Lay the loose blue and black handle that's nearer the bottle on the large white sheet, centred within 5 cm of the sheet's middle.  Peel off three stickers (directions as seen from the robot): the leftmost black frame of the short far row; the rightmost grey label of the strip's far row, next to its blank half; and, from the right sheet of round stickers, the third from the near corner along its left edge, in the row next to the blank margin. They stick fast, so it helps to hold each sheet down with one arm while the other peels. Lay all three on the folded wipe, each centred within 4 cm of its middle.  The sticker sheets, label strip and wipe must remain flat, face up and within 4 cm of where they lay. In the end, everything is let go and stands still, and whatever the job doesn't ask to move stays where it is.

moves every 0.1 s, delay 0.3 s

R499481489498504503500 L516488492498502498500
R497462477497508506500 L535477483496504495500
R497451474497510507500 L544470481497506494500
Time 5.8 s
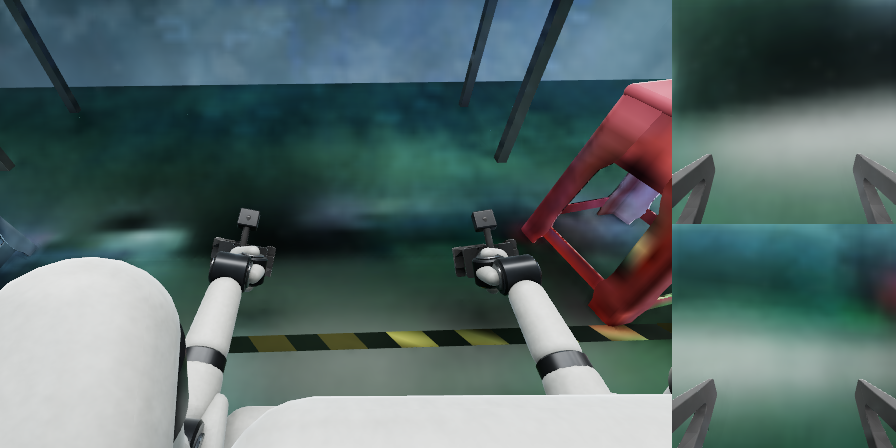C544 R582656381514565574598479500089e570605262 L440655382485566574597524498089e451603264

R498458471496511507500e476510489 L541475477496505495500
R495460471496511508500e469509495 L539479474494504495500e511507487
R494457472496510509500 L541476476494505495500e514507491
R496455473496510508500 L543473479496505494500
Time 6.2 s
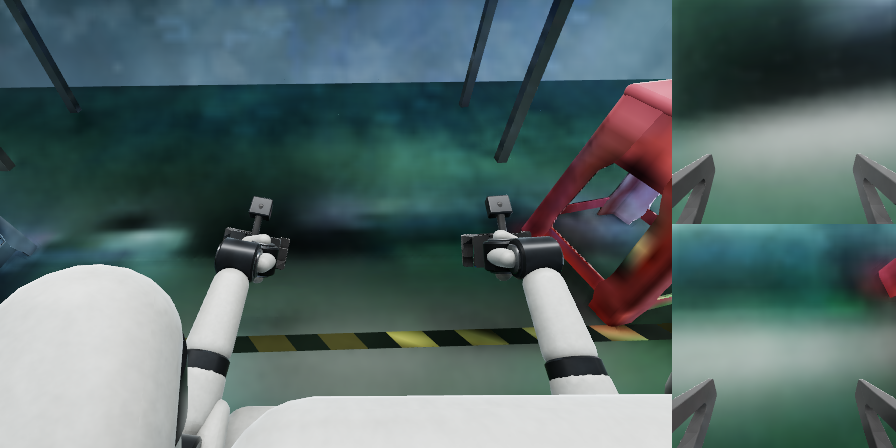C544 R582639371518571569598486489089e567607259 L455643376493569572598519491089e451605261

R497454474497511507500 L543472479496505493500
R496453481501508506500 L541474478495505494500
R499468492500504503500 L526485486497503496500
R502468492502504501500 L526482485497503496500
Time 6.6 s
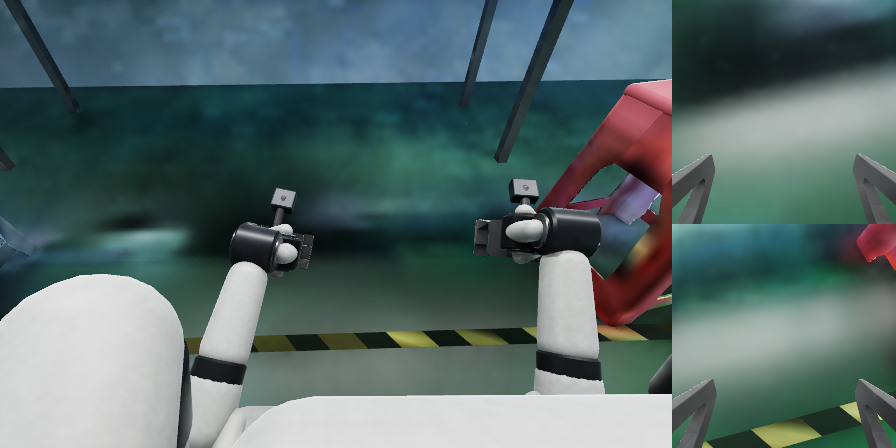C544 R580622359518578560597496476089e558607259 L470632367502574567598512483089e455605258

R501475493497503502500 L516485489497502498500
R502466495502502500500 L525479486496503496500
R503474496499502500500 L516483491498501497500
R502483497496502501500 L511491494
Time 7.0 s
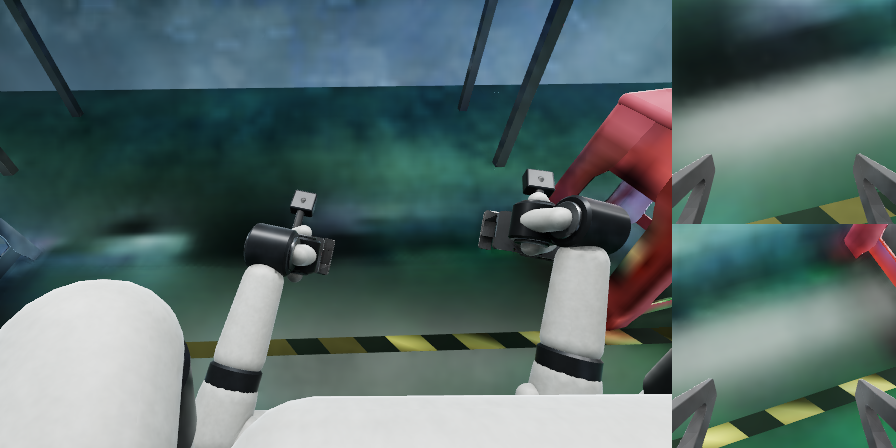C544 R580615359518577562596500471089e556606263 L482631365509576564597508478089e459605259

R503473497499501500500 L518484489497502497500
R502474497498501501500 L516486488497502498500e512474491
R502463498502501500500 L519473489498502497500e513473493
R501473498498501501500 L511479493498501497500
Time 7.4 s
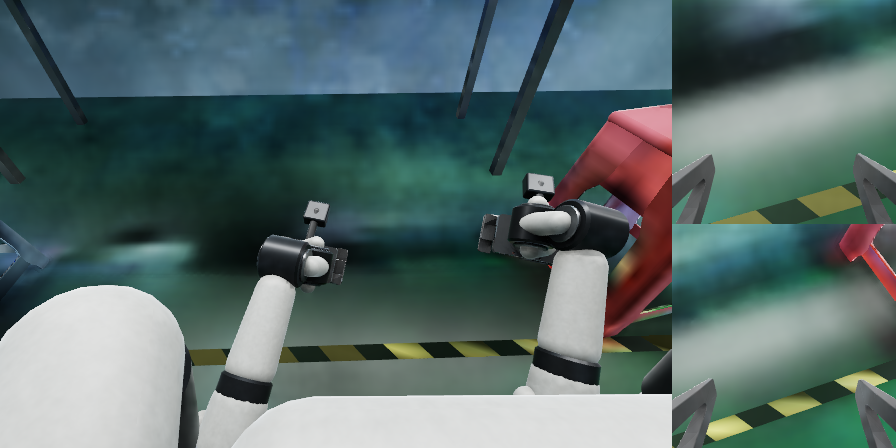C544 R582616358518578560596500471089e557605263 L489636362511578562597505476089e464605257

R502464499502500500500 L517470491498502496500
R502472498498500501500 L512478493498502498500
R502463498502500499500 L510468493
R502473498499501500500 L504475496
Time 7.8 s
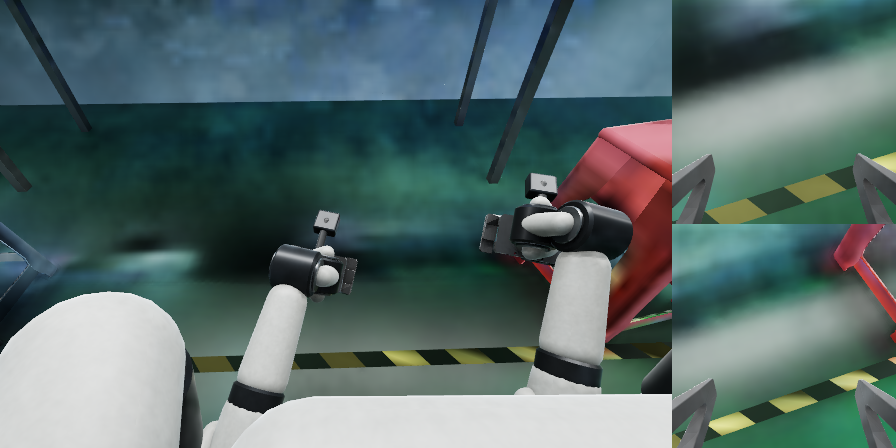C545 R583618358518577561596500471089e558608262 L494640359513578561597503475089e467608254

R501483498497501501500 L503485498
R502474498499501500500 L504474496
R502474498499501500500 L503479494e508472494
R502463498502501499500 L503463497e507471497
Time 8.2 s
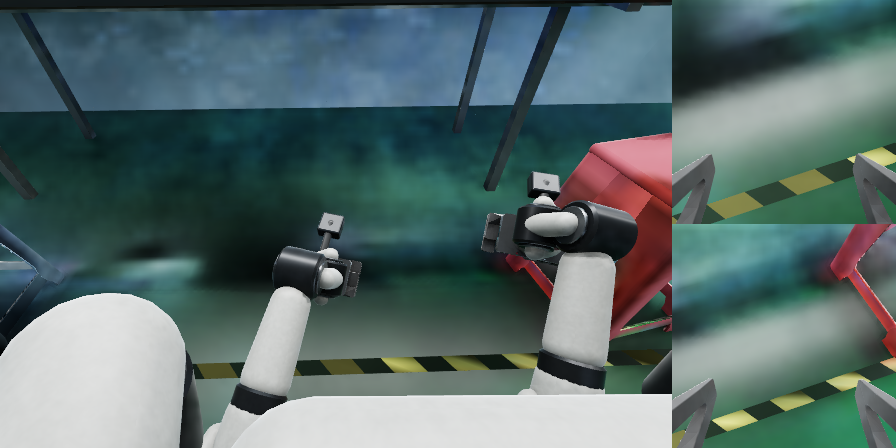C544 R583617359518578560596500471089e557606263 L495639361515578561596502473089e466607256

R502472497498501501500 L504473497
R503464498502501500500 L505463497
R502473498497501501500 L504474496
R501464499502500500500 L504464497
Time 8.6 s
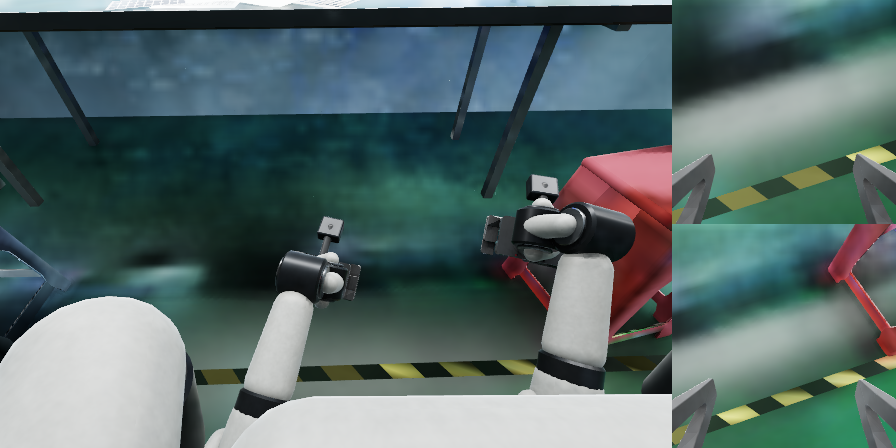C545 R583616357518577561596500471089e558606261 L494640358513578561597504474089e468607252

R501472498497500501500 L504473497
R503463498502500499500 L504464497
R502473498499501500500 L504473497
R501483497496501501500 L504485497
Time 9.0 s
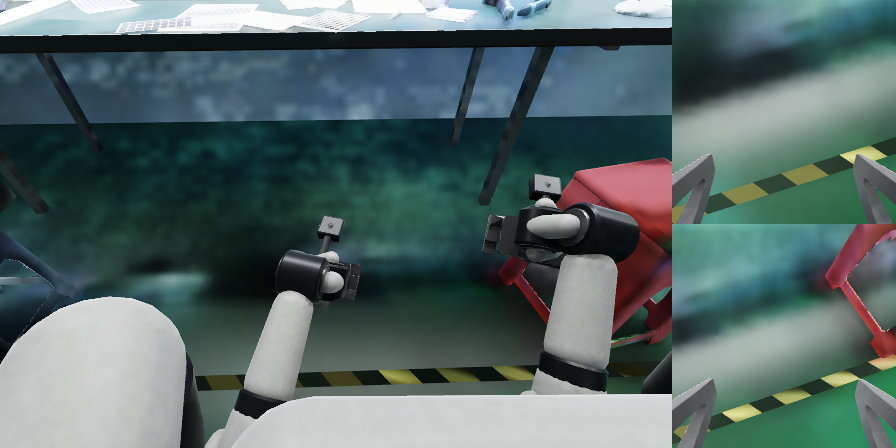C545 R584615355518577561596501471089e558607260 L495639356514579560596503474089e468607251

R503473498499501500500 L504473497
R503474498498501500500 L503478494
R504463498502501499500 L502463498
R503472498498501500500 L502472498
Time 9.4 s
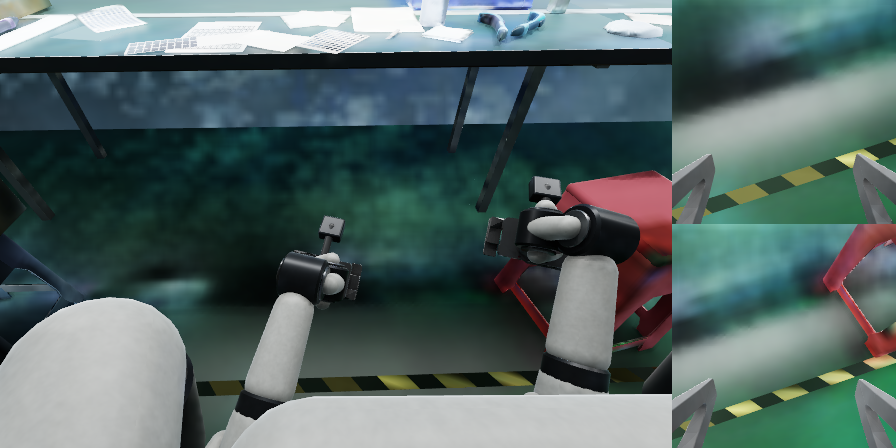C543 R582616359518578560596500471089e557605264 L494640360514579560596503473089e466606255

R508464498501500500500 L502463497
R506473498498500501500 L503473498
R510464499501500499500 L503464498
R505472499498501500500 L503474497
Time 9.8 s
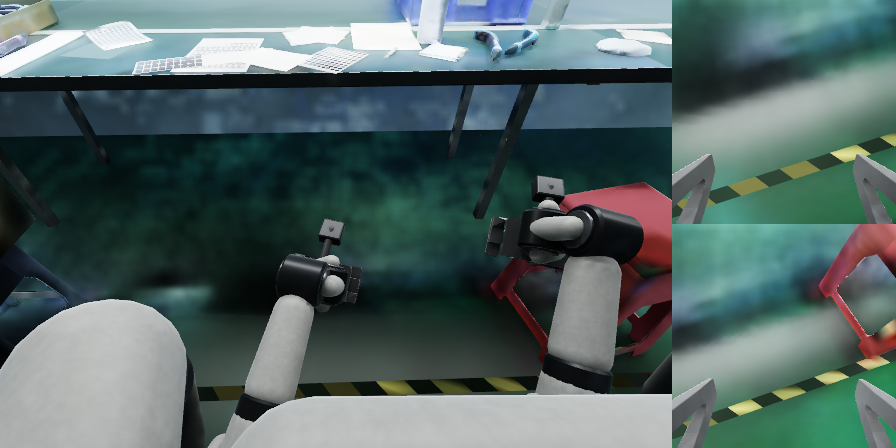C544 R586616358517578561596501471089e561606262 L496641358514579560597502474089e470607253

R511464499501501499500 L503463497
R508471499498501500500 L503472497
R513463500501500499500 L504463497
R507472499498501501500 L503473497
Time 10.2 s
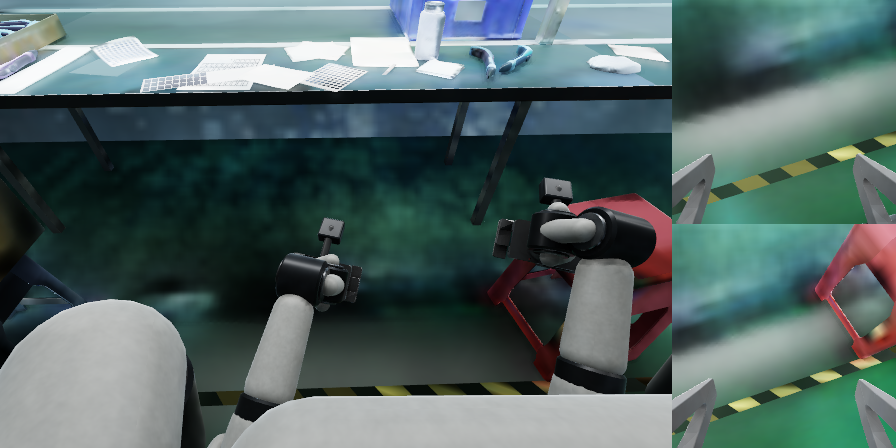C544 R590619356518578560595501470089e563608261 L497642359515579560596502473089e469610254

R512464499501501499500 L504464497
R507472499498501500500 L503473497
R512463500501500499500 L503464497
R508472500498500501500 L503473497
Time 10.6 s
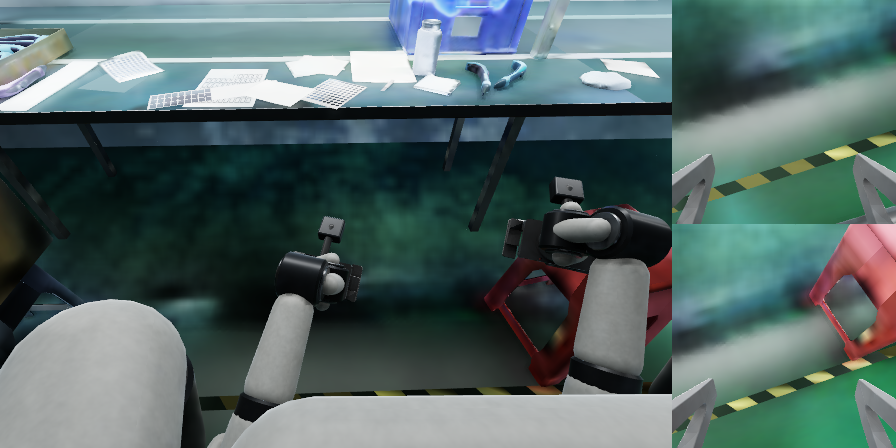C545 R592618354518578560596501470089e566608259 L496641356515579560596502473089e469609252

R513464500501500499500 L503464497
R506473499498501501500 L503473497
R511463500501500499500 L504464496
R506471500498500501500 L503473497
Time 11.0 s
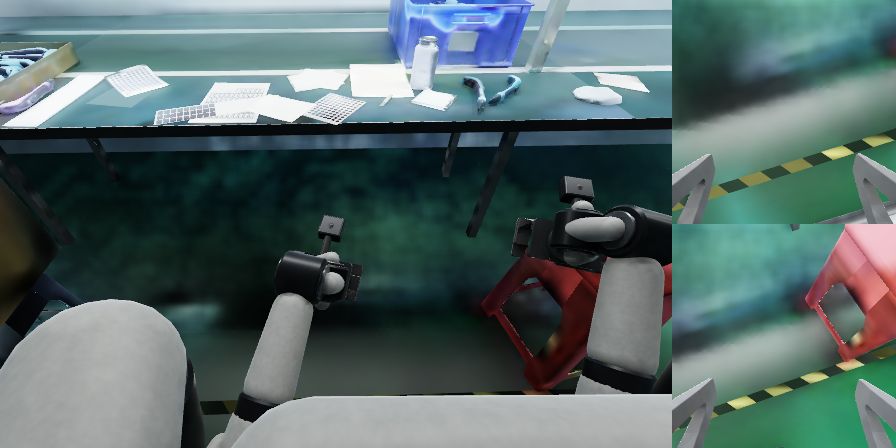C544 R594620355517578560596501472089e568610260 L494643356514579560597502475089e468612251

R514462499501501499500 L503463497
R507473499498501500500 L503473497
R513464499500501498500 L503464497
R507473500498501500500 L503474497
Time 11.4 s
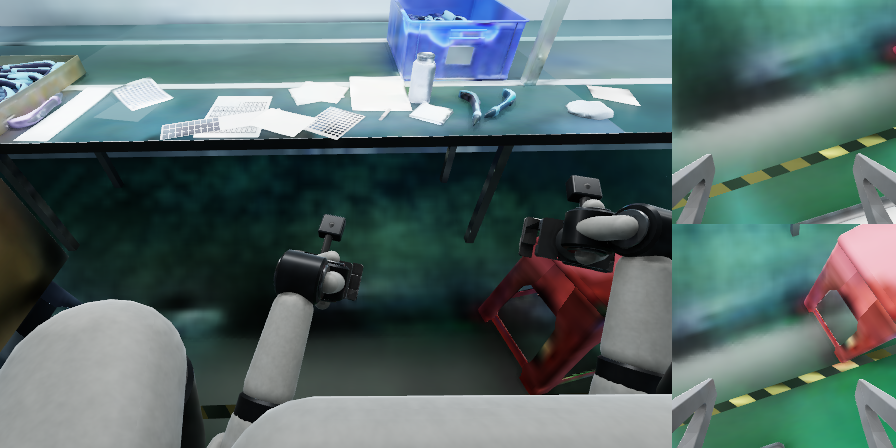C544 R598613355515578560596502473089e573603260 L496636355514579560597502475089e470606251

R512462499 L503464497
R517453499503500499500 L502451497
R513462499499502499500 L502464497
R511461501501500498500 L503460499
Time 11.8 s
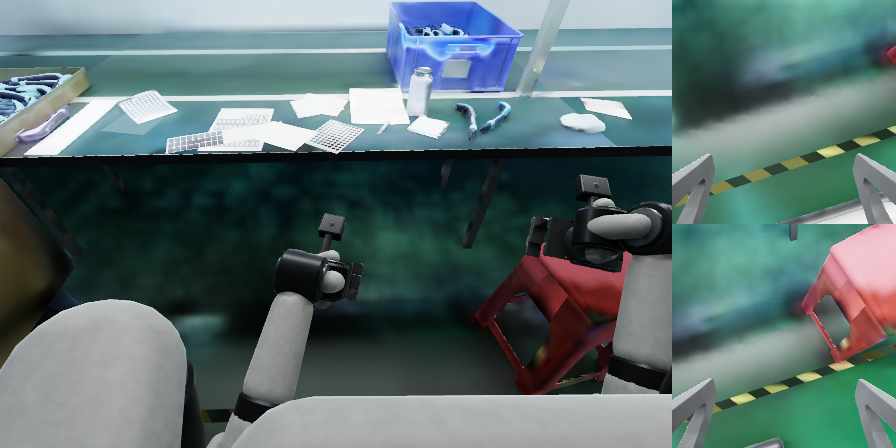C544 R602616355516579560596502471089e575604260 L496637356515579560596502473089e468608253

R505473499497501501500 L502474497
R512464499500500500500 L503464497
R507473499498501501500 L503473498
R514462499500501498500 L503463497
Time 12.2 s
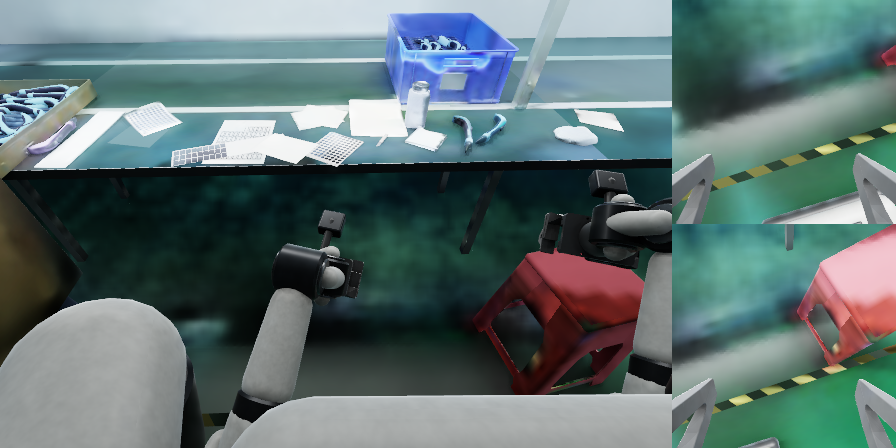C544 R610611354518578561596500472089e582602259 L500633354515579560596502474089e472607252

R508473499498502500500 L502472497
R512463499 L502463497
R516454499502500499500 L502451497
R512462499499501499500 L503463498
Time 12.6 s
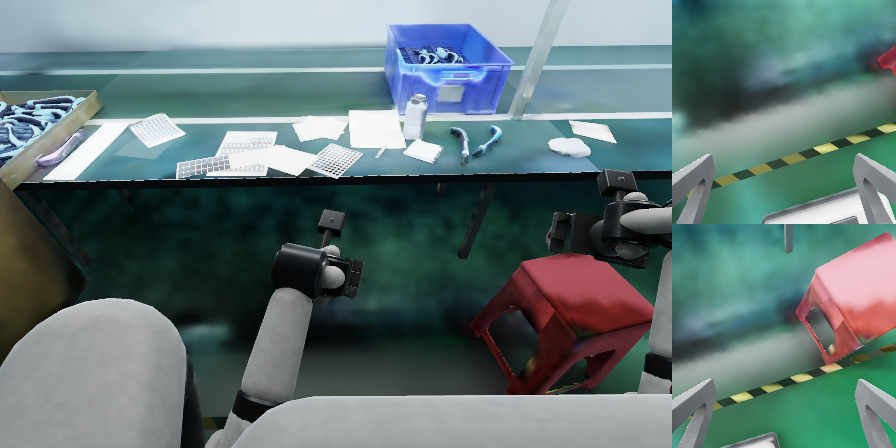C544 R612612355517578560596501472089e583602261 L497634357515579560596502473089e470609254

R513462500500500499500 L503459500
R506475499497501501500 L503474497
R505485499498502500500 L503470497
R502494499 L503465498
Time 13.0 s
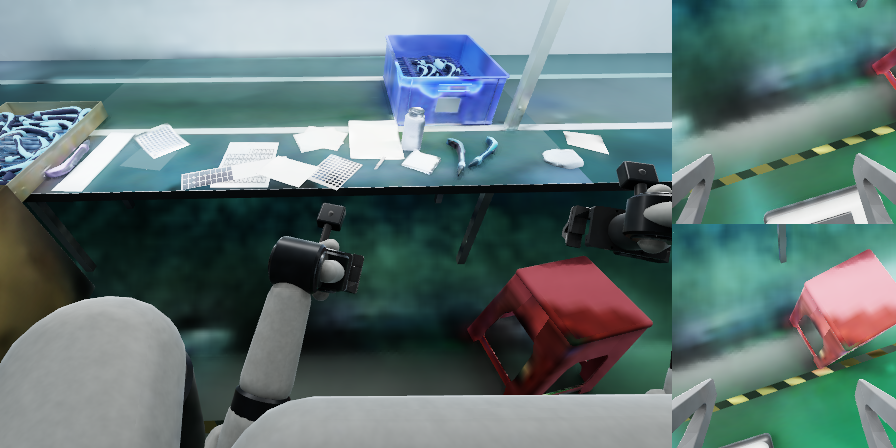C544 R616608353516578561596501473089e588599259 L498629354515579560596502473089e471608253

L503464498
L503474501
L501482499
L499484498
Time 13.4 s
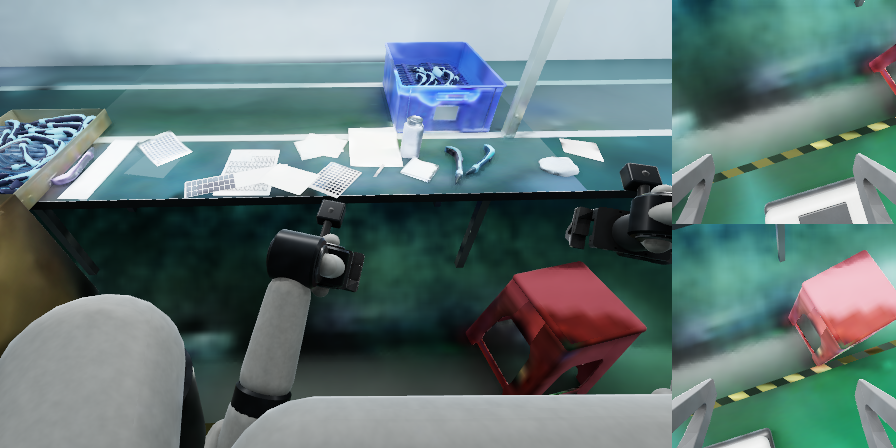C543 R617610355517578560596500472089e588599261 L498624354515579559596501473089e470608256

L500485499
L500486498
Re493493499 L500487498
Re492493499 L501489498
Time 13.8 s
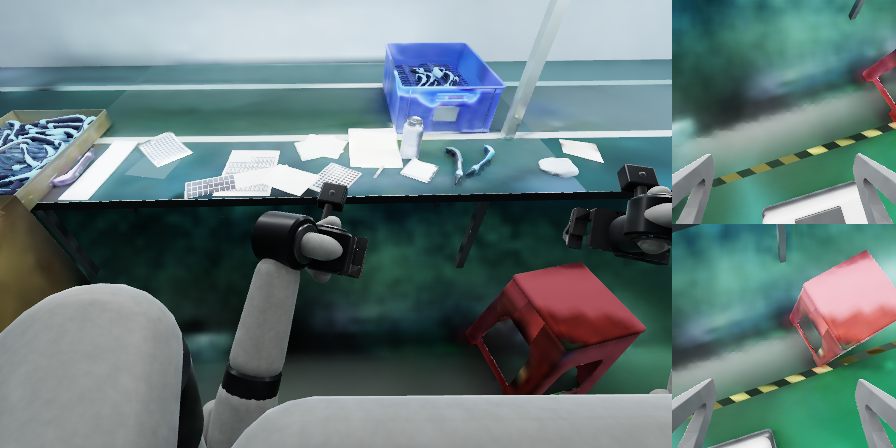C543 R617611355517578560596501471089e587599261 L498617355515578560597501474089e468606260

R495500502 L501492497
R497500501 L501491498
R498501501 L501492497
R498503499 L501492497
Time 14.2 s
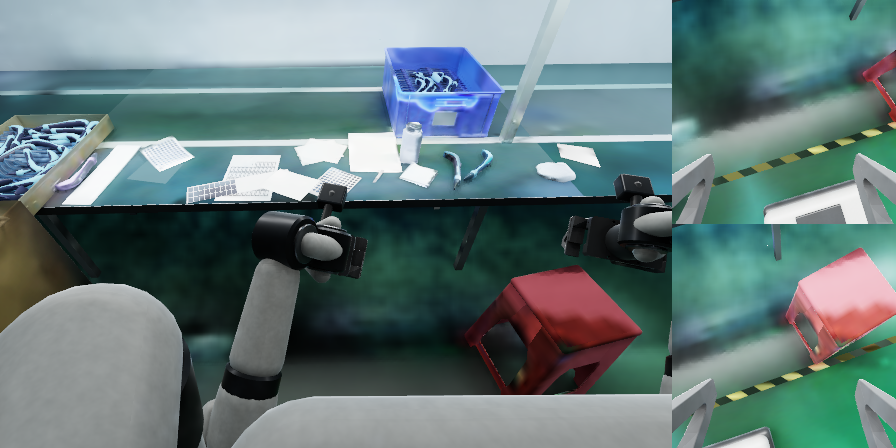C544 R616616352519579559595500470089e583602257 L496619353516578560596501473089e465608258

R500502500e494497500 L501495498
R500502501e494499501 L501499498
R497501501 L501501497
R498499501 L501501497
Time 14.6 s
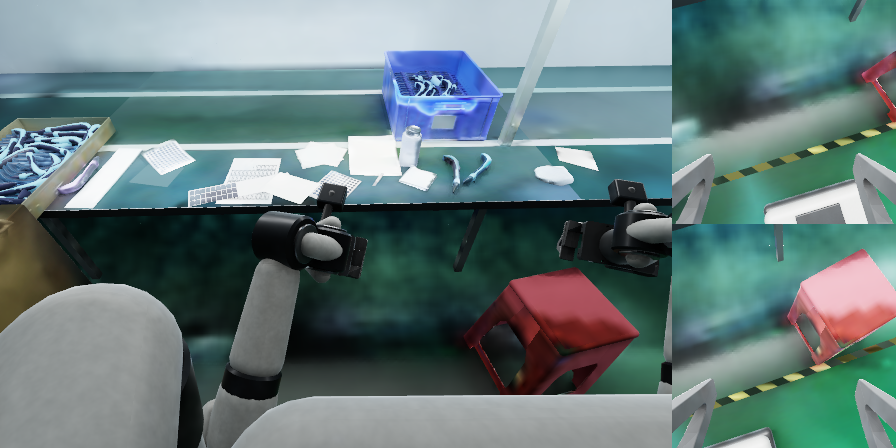C544 R618618353520579559595499469089e584602257 L498619354516578560596501473089e467607259

L501501497
L501500498
hold
hold
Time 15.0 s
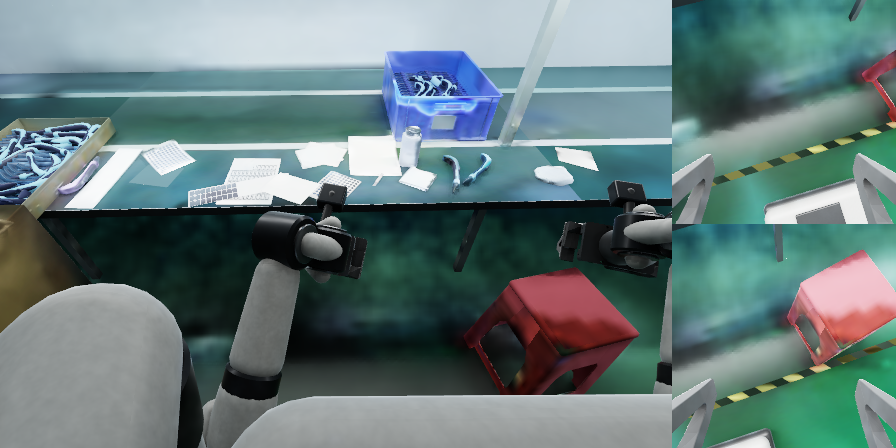C544 R617619353519578559595500470089e584602257 L497619354516579560596501473089e467607259

hold
hold
hold
B505502500
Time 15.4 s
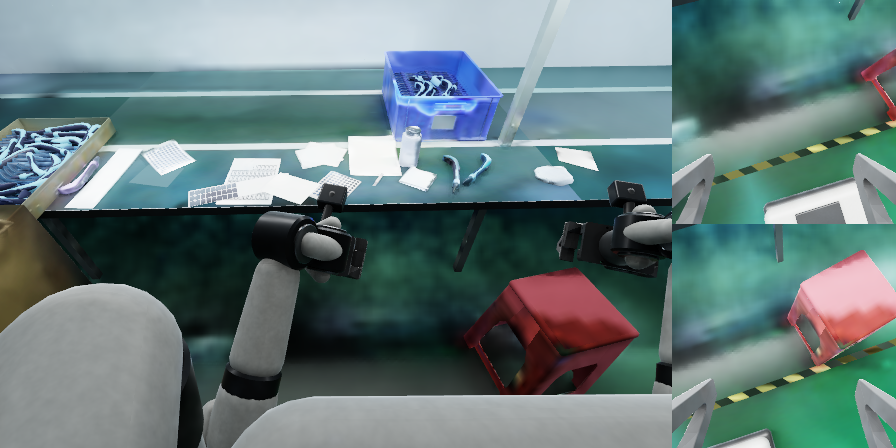C544 R617619353519578559595500469089e583602257 L498619354516579560596501473089e467607260

B509504500
B514506500
B517507500
B518508500
B518508500
B518508500
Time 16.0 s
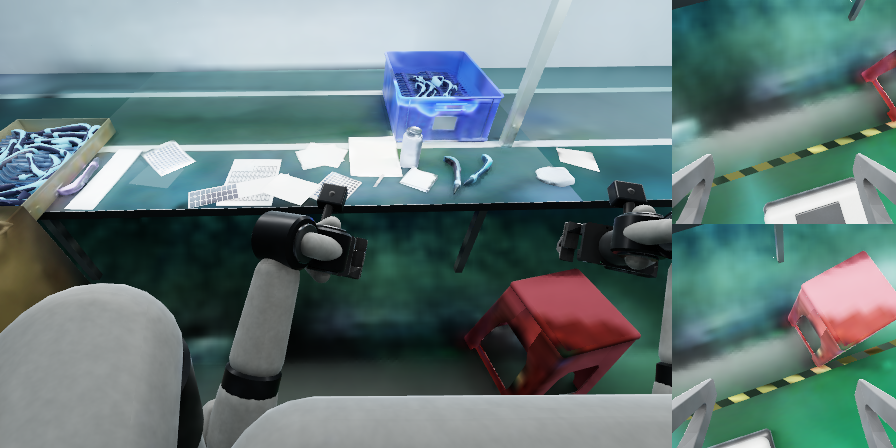C544 R616620356518578559596500471089e584603260 L497620356516579560596501474089e467608261

B518508500
B518507500
B518507500
B517507500
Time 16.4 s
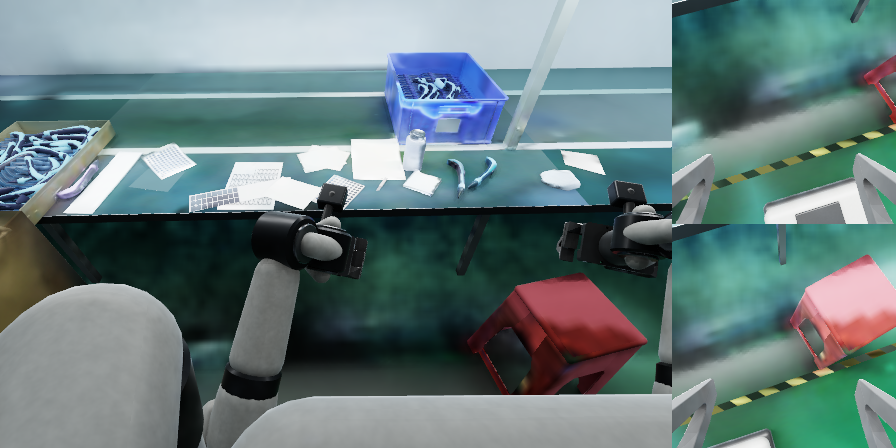C544 R616623356518578559596500470089e583606260 L496623356516579560596501474089e466611261

B517508500
B517508500
B518508500
B518508500
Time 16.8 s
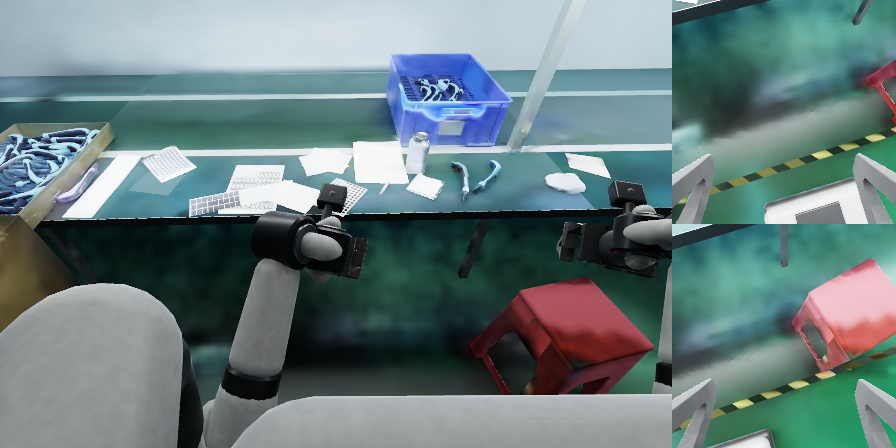C544 R616618353519578559595500470089e582602257 L496618353516579560596501473089e466607259

B518508500
B518508500
B518508500
B518508500
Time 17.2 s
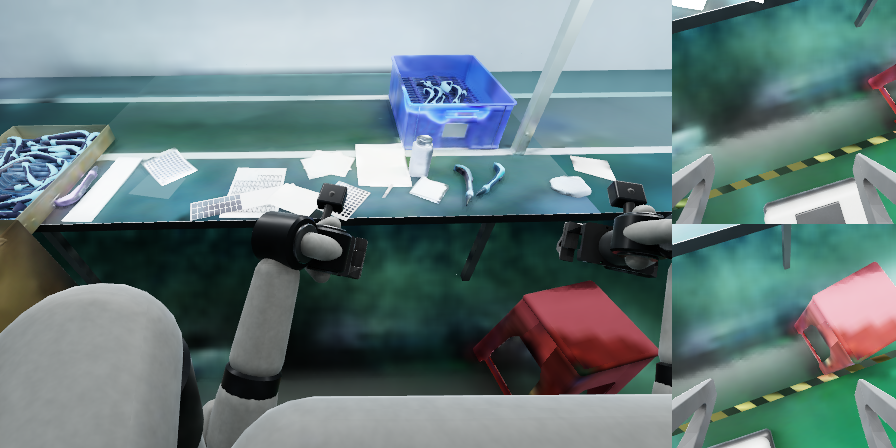C544 R615619354518578559596500471089e583603257 L496619353515579560597501474089e466608258

B518508500
B518508500
B518508500
B518507500
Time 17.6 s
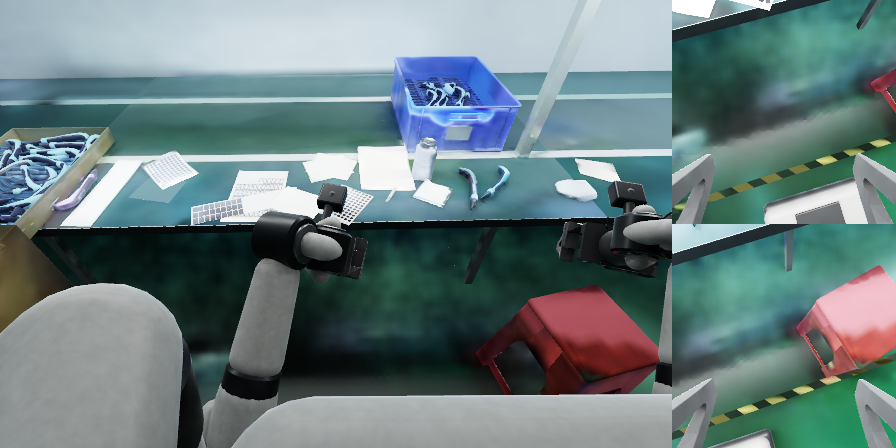C544 R617622354518578560596500471089e584606257 L497623353515579560597501474089e468611258

B518507500
B518507500
B518508500
B518508500
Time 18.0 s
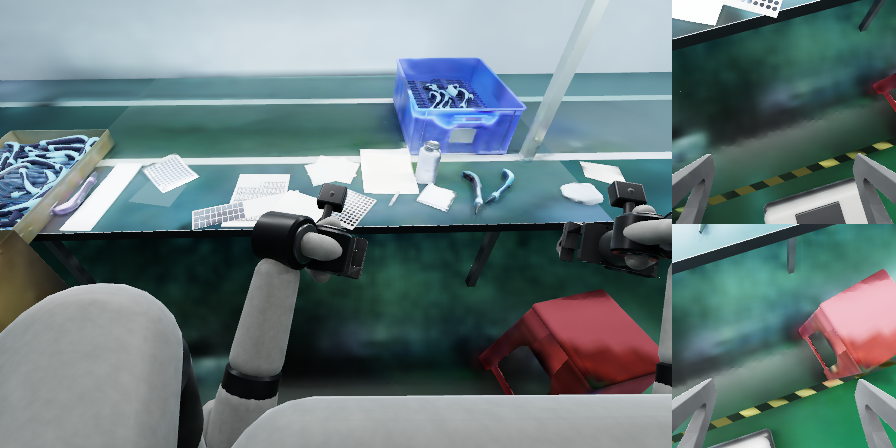C544 R616619355518578559596500471089e583603258 L497619354516579560596501474089e467608259

B518508500
B518508500
B518508501
B517508500
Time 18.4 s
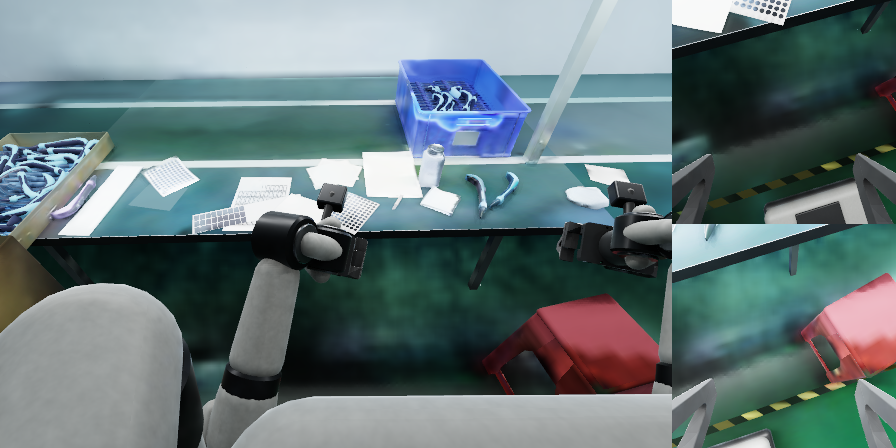C545 R619621356519578559596500470089e586604259 L500621355516579560596501474089e470609261

B517508500
B517508500
B518508500
B518508500
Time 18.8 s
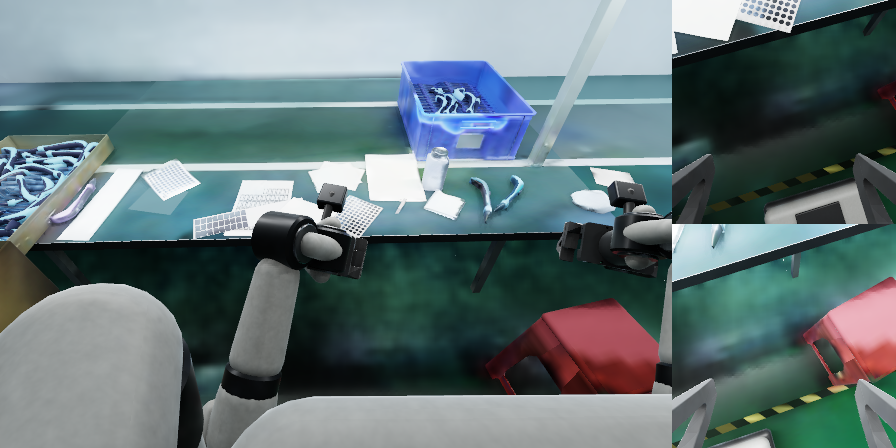C544 R614622358518578559596500471089e581605261 L494622357515579560597501474089e465610262

B518508500
B518507500
B518507500
B518507500
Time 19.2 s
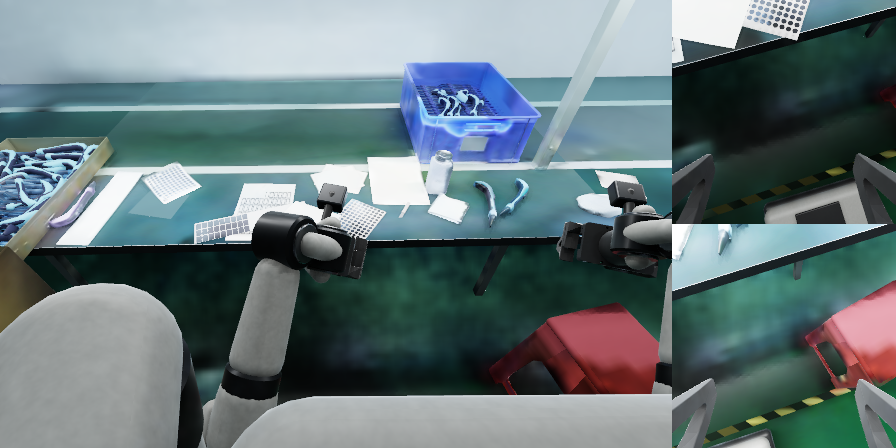C544 R617619352520578559595500469089e583603256 L498620353517579560596501472089e466608259

B518508500
B518508500
B518508500
B518508500
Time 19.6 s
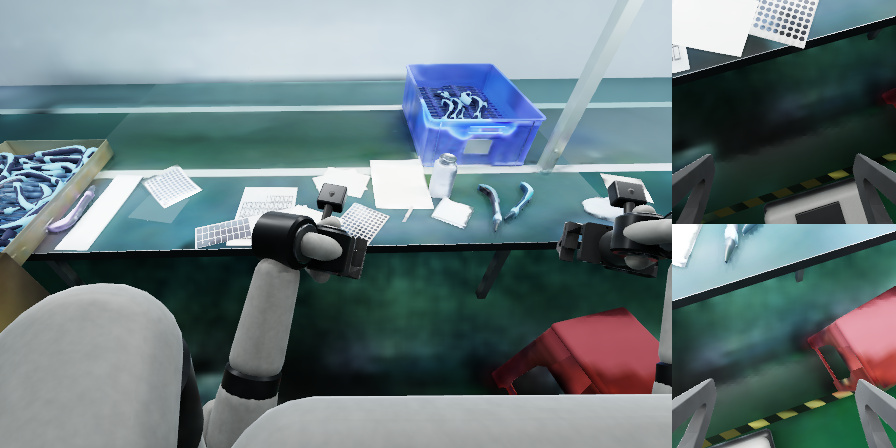C544 R616619355519578559595500470089e582602259 L496619355516579560596501473089e466607261

B518508500
B518508500
B518508500
B518508500
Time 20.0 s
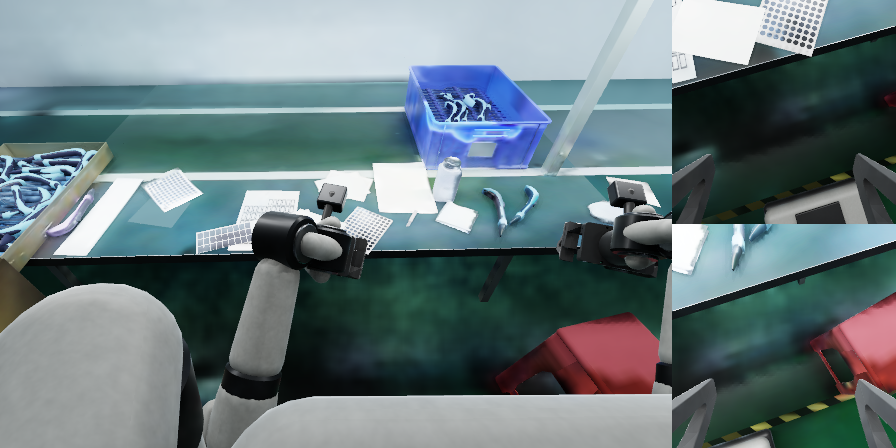C544 R619620360517578560596500473089e589604262 L499620356514579560597501476089e472609260

B518508500
B518508500
B518508500
B518507500
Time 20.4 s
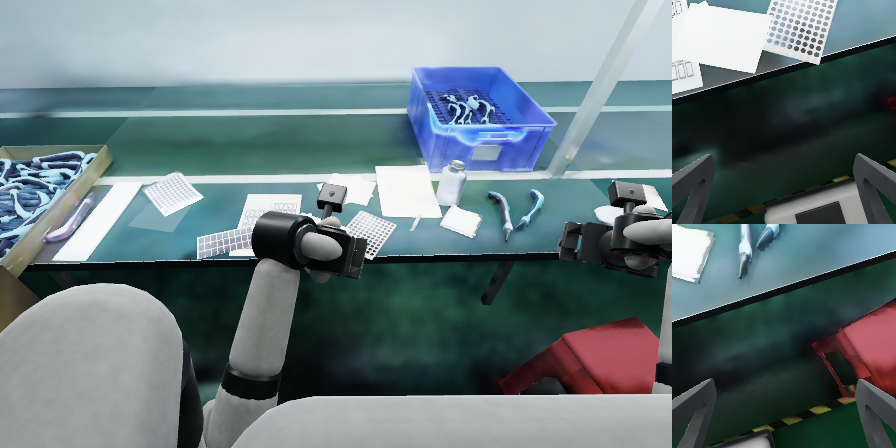C544 R615620355519578559595500470089e582603259 L495620355516579560596501473089e465608260

B517507500
B517507500
B517508500
B518508500
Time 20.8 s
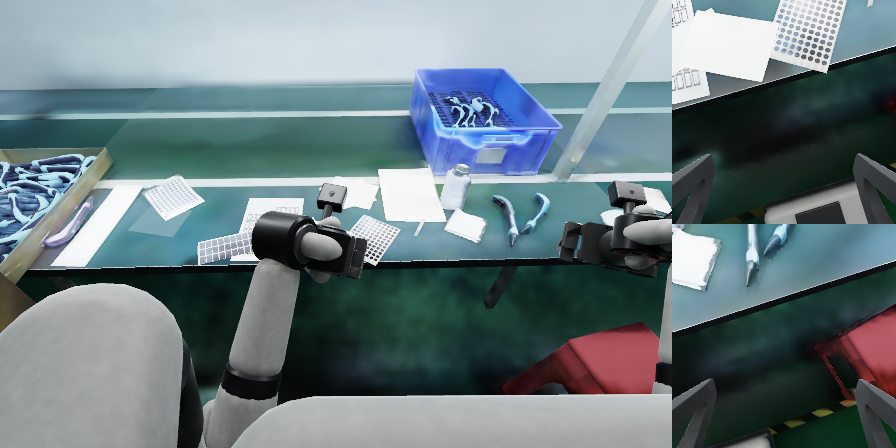C544 R615617358519578559595500470089e581601262 L495618358516579560596501473089e465606264

B518508500
B518508500
B518508500
B518508500
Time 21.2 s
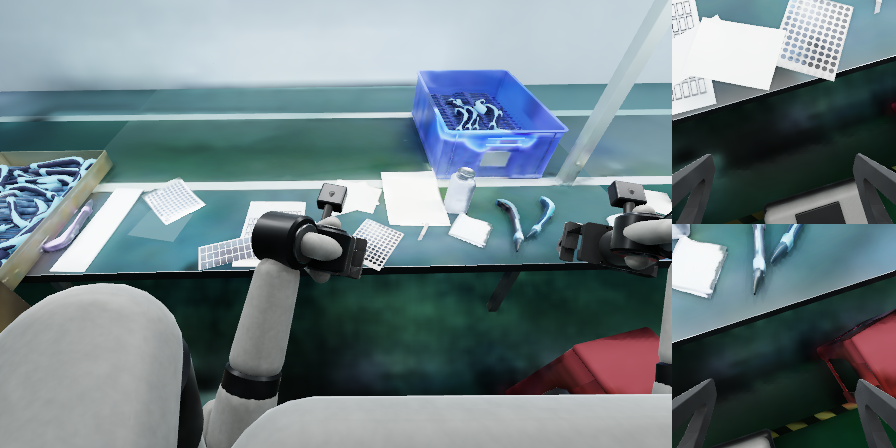C544 R615622356518578559596500470089e582605259 L495622355516579560596501474089e465610261

B518508500
B518508500
B518508500
B518508500
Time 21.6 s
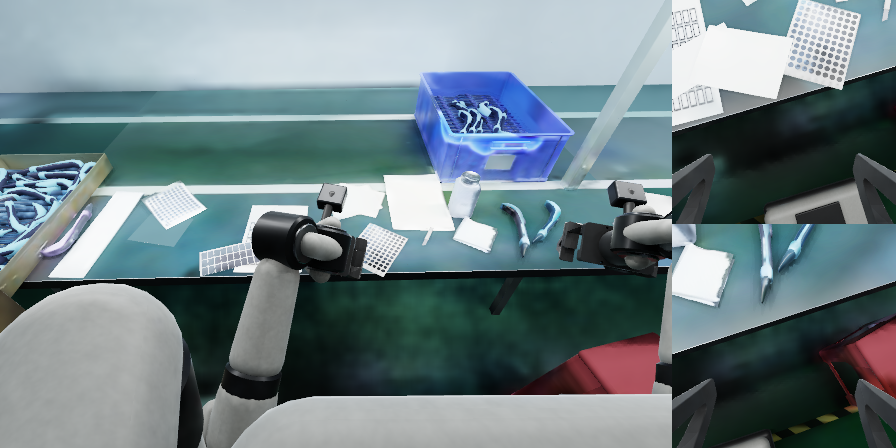C544 R617620354519578559595500470089e584603258 L497620354516579560596501473089e467608260

B518507500
B518507500
B518507500
B518508500
